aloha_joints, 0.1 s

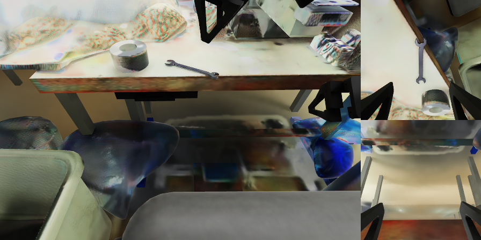R joints 48 77 110 -142 21 -68 -90, 318 -245 -38, 57 1 -82, -2 100 0, 89. L joints -114 39 -67 -116 11 40 -99, 381 6 96, 12 20 -97, -87 49 -1, 66. Torso joints 240. Base. Camera 60 64 214, 68 1 -74, 0 -100 -2
[-1.992, 0.687, -1.176, -2.022, 0.188, 0.702, -1.735, 0.74, 0.833, 1.341, 1.927, -2.484, 0.364, -1.187, -1.569, 0.99, 0.240, 0.000, 0.000, 0.000]

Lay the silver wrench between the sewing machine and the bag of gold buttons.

[-1.992, 0.688, -1.176, -2.022, 0.187, 0.702, -1.735, 0.73, 0.833, 1.341, 1.927, -2.484, 0.365, -1.187, -1.569, 0.99, 0.240, 0.010, 0.000, 0.000]
